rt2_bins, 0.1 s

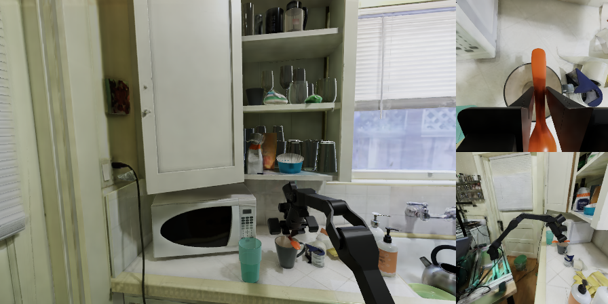R 533 -250 134, 49 -26 -83, -46 -89 1, 13. Camera -79 395 569, 86 -51 -11, -51 -86 -2

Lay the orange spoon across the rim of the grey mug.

0 128 128 128 129 128 129 255
